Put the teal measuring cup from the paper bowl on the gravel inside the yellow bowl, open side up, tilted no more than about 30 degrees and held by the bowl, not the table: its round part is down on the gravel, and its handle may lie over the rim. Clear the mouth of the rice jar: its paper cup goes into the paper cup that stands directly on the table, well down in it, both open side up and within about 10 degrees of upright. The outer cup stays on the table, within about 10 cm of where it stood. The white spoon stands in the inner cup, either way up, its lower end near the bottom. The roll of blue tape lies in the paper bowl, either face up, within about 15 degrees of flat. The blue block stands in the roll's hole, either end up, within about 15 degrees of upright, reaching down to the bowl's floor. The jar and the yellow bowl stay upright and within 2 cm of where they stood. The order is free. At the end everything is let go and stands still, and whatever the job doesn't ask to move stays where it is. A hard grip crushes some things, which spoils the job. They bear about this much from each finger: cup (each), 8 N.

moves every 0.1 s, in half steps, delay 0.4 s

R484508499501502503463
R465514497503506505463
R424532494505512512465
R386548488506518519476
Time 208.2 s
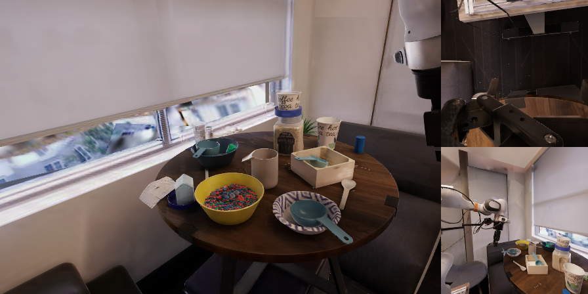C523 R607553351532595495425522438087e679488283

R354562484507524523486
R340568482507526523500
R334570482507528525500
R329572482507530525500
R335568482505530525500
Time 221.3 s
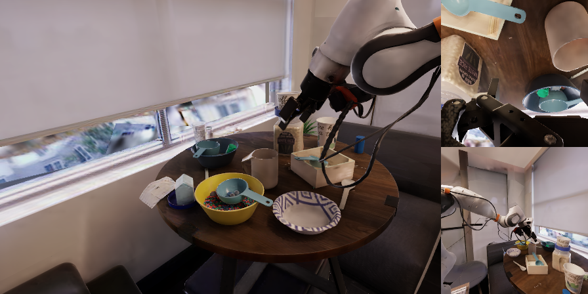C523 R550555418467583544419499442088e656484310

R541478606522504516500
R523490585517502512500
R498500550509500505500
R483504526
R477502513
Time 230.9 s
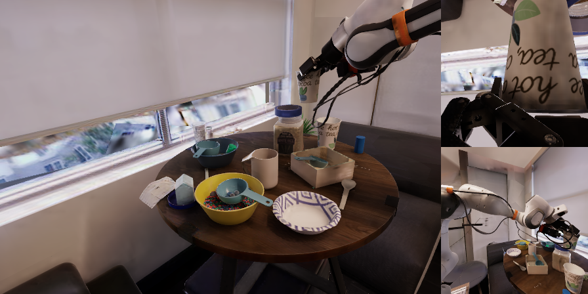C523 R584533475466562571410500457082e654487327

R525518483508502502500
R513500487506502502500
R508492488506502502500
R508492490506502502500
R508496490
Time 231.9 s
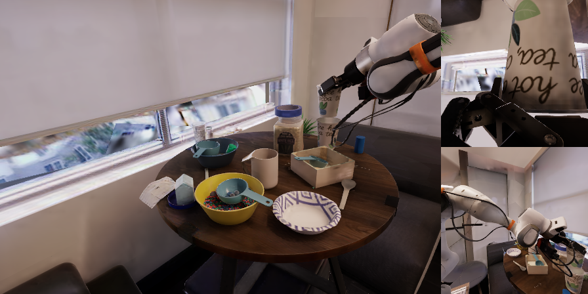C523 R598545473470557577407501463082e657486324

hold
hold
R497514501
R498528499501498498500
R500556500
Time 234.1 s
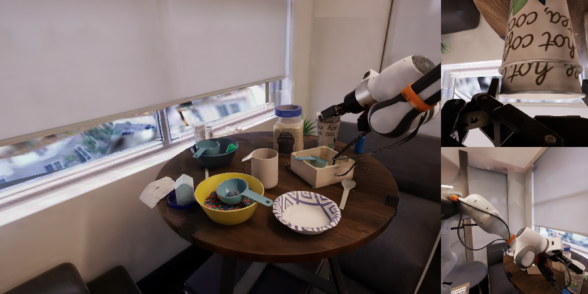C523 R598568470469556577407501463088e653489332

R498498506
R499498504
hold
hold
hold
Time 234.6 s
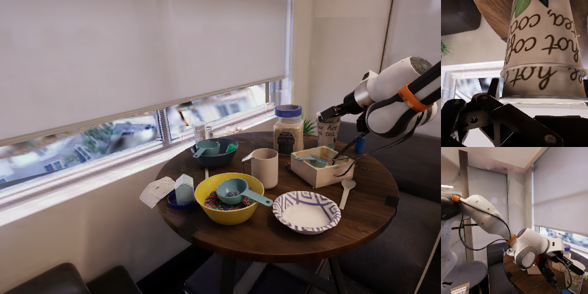C523 R599569471470556577407502463088e653489333

hold
R505492485
R511486472
R512464462485500495500
R515444452468500489500
R505424458449498481460
R503422465455498483460
R490414478449496481462
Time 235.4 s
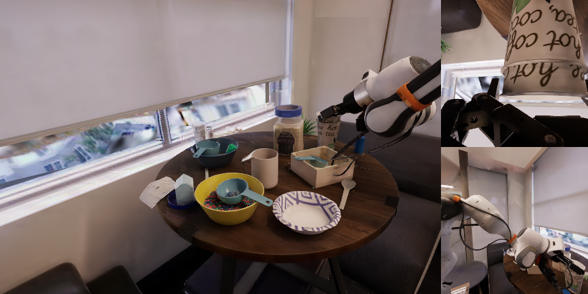C523 R599568472470556577407502463088e653489332

R491444482459498485472
R449456502459492483482
R408462518462486481491
R374466533462480481500
R357466546464478480500
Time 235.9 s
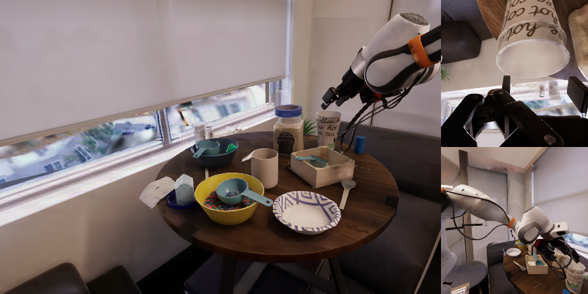C523 R598554467476578558408501461055e656487326

R376486550470482482500
R399502551475486486500
R440524543485492489500
R472542533490498492500
R496548520494500494500
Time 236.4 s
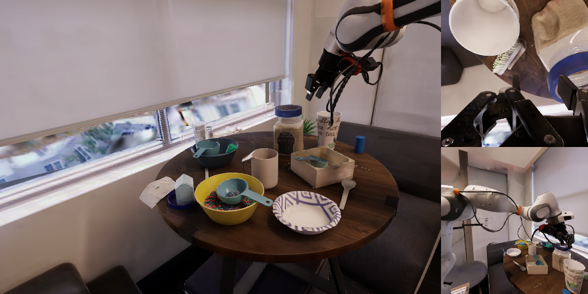C523 R579548467478590538413500451046e648491334

R508544507495502496500
R514522502
R515506501
R517496499
R517494499
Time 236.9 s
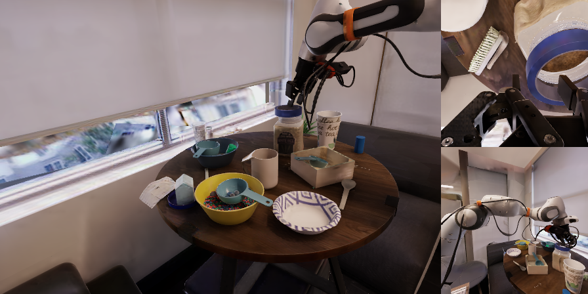C523 R567556473481594530416500445046e637501348

R517494499
R517494499
R515494499
R512494495
R506496494
R505498491
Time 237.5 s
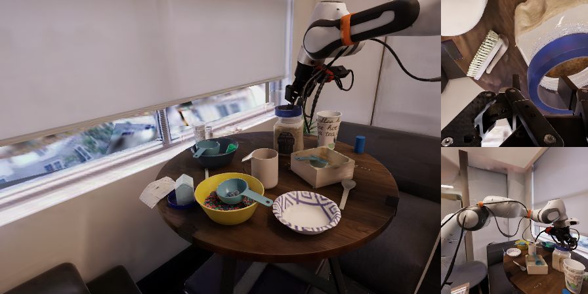C523 R567558474481594529416500446046e637502349

R503502490
R502504492
R502502494
hold
hold
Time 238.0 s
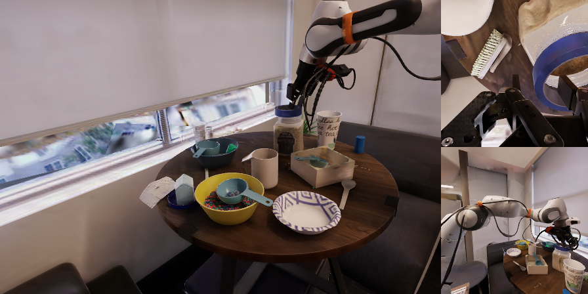C523 R569556474481594530416500446046e638501348

hold
hold
R499500502499502497460
R499500502499502497460
R499500502501502498460
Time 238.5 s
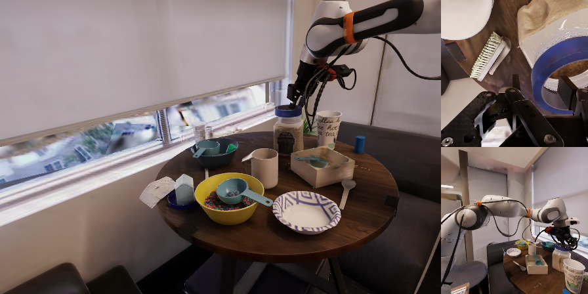C523 R569557473481594529416500446046e638501348

R501500503501500498467
R501500503501500498477
R501500503501500498487
R501500503501500498488
R499500502499500497488
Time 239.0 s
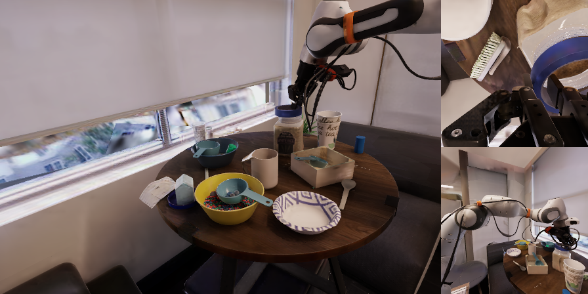C523 R569557473481594529416500446018e638501348

hold
hold
hold
R496500505
R496482501
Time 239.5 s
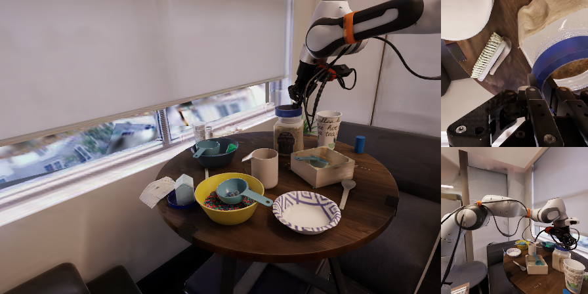C523 R569557473482594529415500447012e638501348

R495464496
R496448494
R495440490
R496454492
R498472493
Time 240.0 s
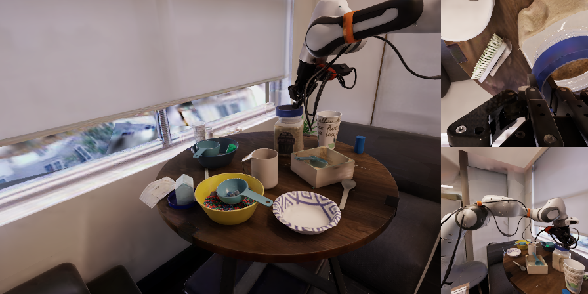C523 R569555472483594529416501446012e638501348

R499488496
R501496496
hold
hold
hold
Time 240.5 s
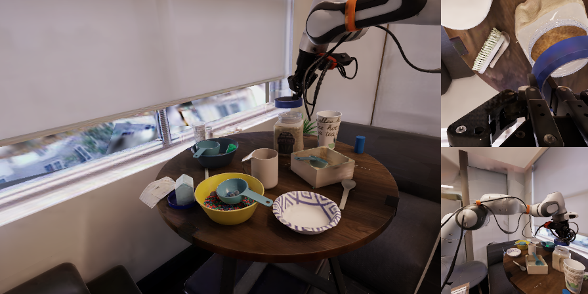C523 R568548472483594529416501446012e638501348

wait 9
R496504480499496502490
R492506460499494502490
R483510417501486503490
R474514380501480503490
R469524349503474503490
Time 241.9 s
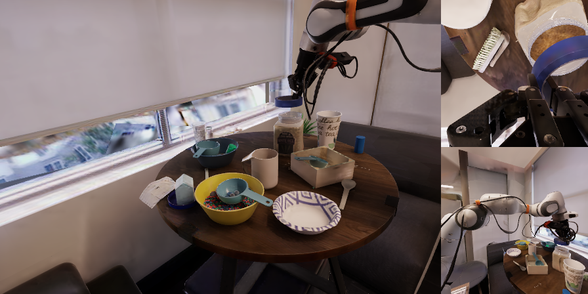C523 R568548471483594529416501446012e638500346

R471532331504468501490
R475546324506466502490
R482554324506466502490
R484560329506466502490
R484562331506466502490
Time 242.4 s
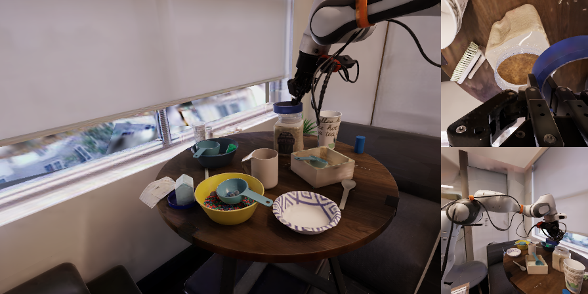C523 R562551452479595525421499439012e643493336

R482560334505468504490
R479558338507468504490
R477556339506468506490
R474556340504468506490
R473554342504468508490
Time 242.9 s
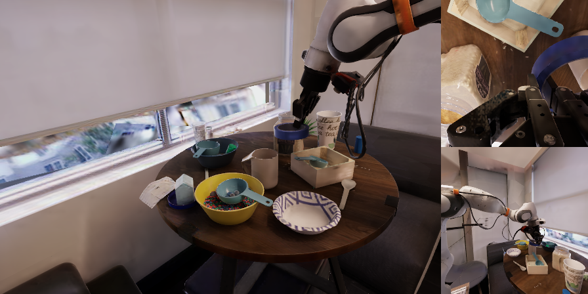C523 R555561419476595520434499425012e652486319

R472552346503468509490
R477556377503474509490
R482560406501480509490
R488564446502486507490
R490568474502490507490
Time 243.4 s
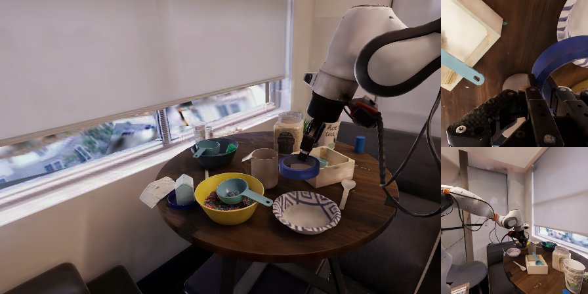C523 R550572390473595516448500414012e659484309

R489564494502494507490
R486562504499496508490
R483542507499496508514
R480524508499496508508
R479508508500496506508
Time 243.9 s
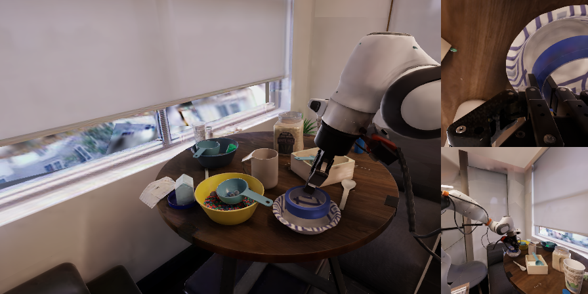C523 R549584374471595514457501410012e661483305

R480500508500498506500
R480500508500498506500
R480500508500498506500
R483502507501498504500
R487502506
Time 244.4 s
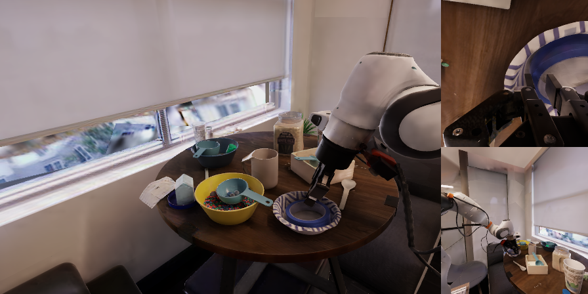C523 R549591373471595514457500410020e659483306

R491502503
R492500504
R495498503
R499496504
R501498503
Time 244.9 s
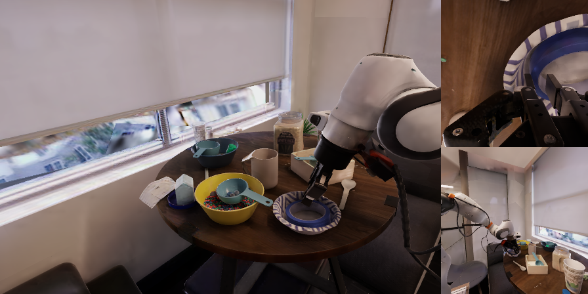C523 R547591374468594514458500409020e658483307

hold
hold
hold
hold
R503482499
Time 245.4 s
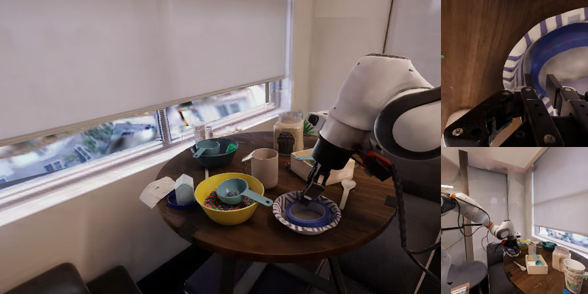C523 R546591374468594514458500409020e658484307

R503462499
R512422508498502499540
R527388515497504497540
R564402550494516494537
R596428580492526493528
R622466603489534490518
R631492614487540487509
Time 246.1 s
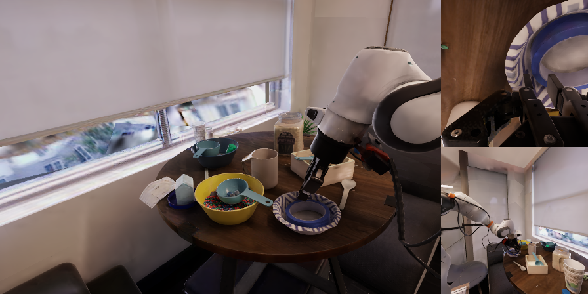C523 R546584376468594514458499409032e659483306

R629504615487540487500
R627506615488540486500
R624506618488542484500
R621506619488544484500
R620506621487544483500
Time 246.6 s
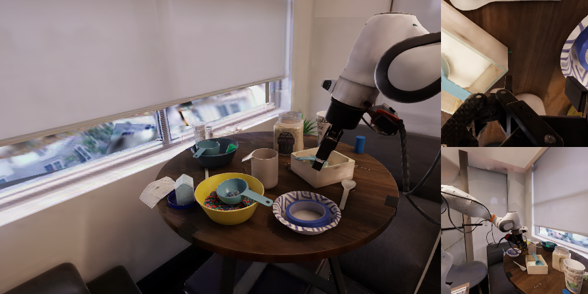C523 R565575395474595514441496419060e664483305

R620508623487544483500
R621508626487544483500
R621508627487544481500
R622506628487544481500
R622506628485544481500
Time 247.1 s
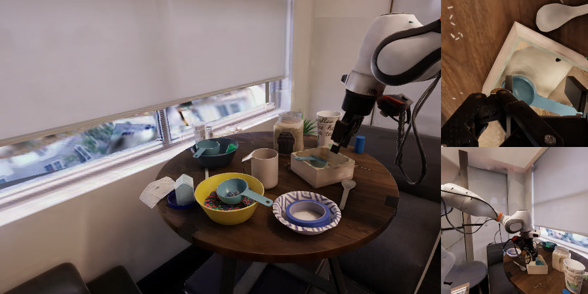C523 R588576417482598512423494436060e662484311

R617506624487544481500
R612504621487542481500
R591504597488534484500
R570502575490528484500
R542498545494520487500
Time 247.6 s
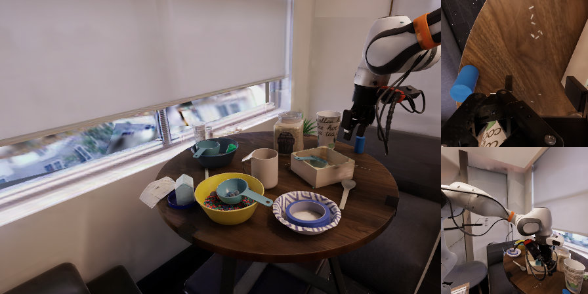C523 R610578440491599508409495458060e658486324

R524494523495514488500
R515492507497510491500
R515490501499508491500
R515490499499508491500
R516492497499508491500
